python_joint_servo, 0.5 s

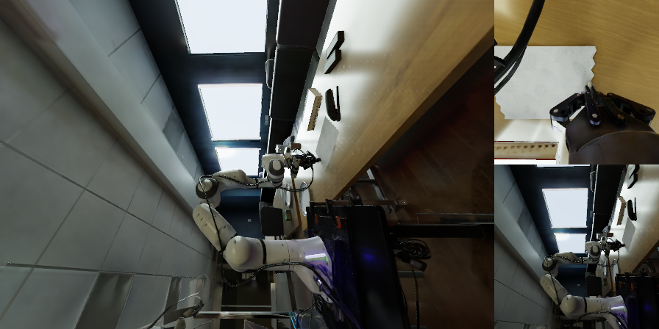R joints 23 43 0 -127 -2 171 -14, 475 209 14, 1 1 -100, -60 80 0, 9. Camera 184 -760 414, 27 96 3, 0 3 -100
arm.servo_j([0.400, 0.758, 0.003, -2.213, -0.027, 2.986, -0.241])
arm.gripper.move(0.009)

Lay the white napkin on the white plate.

arm.servo_j([0.518, 0.550, -0.010, -2.329, -0.010, 2.878, -0.072])
arm.gripper.move(0.000)
